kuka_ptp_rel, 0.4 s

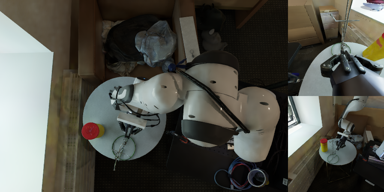R joints 1 33 3 -134 85 126 16, 436 197 24, 2 82 -58, 100 -3 -1, 15. Camera 370 111 1011, 4 -15 -99, -96 -29 0

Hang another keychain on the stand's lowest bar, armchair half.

PTP_REL {A1 0.23, A2 1.29, A3 0.33, A4 0.17, A5 2.49, A6 0.63, A7 -1.42}
GRIP(0.0)
